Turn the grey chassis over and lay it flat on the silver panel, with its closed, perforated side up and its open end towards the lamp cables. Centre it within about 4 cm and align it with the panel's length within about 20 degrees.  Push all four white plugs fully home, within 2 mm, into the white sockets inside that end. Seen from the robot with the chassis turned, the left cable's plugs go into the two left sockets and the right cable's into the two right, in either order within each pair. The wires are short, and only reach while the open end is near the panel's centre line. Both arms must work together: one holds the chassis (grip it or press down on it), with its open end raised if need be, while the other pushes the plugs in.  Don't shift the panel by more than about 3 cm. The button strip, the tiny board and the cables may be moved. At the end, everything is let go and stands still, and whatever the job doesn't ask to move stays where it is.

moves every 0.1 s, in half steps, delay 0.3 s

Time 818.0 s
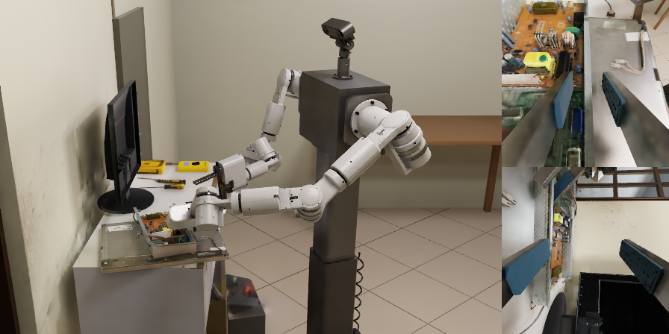C520 R457684688424510436492401493076e523697804 L453702662476567570594500533031e539649598 E500530

hold
hold
hold
L500500500502500501469
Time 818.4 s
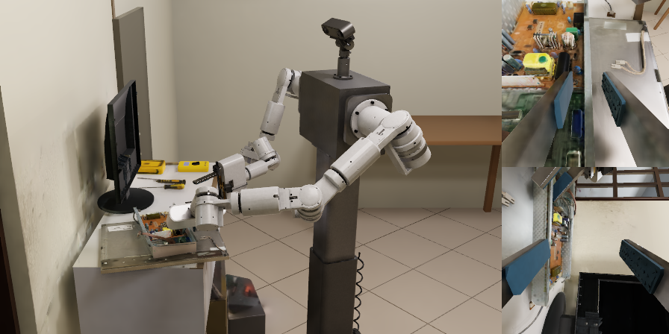C520 R457683688424510436493401493076e521696804 L452702662476567570594500533031e539649599 E500530

L500500500502500501469
L500502500500500500480
L500500500500500500493
hold
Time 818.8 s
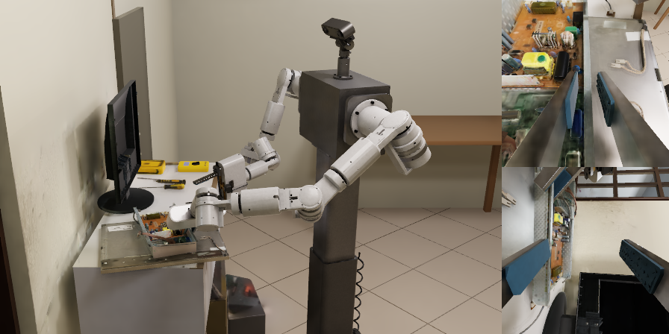C520 R457684688424510436492401493076e521696804 L452703662476567570595500533013e539649599 E500530

hold
hold
L500492500501498498497
L500482500501496496497
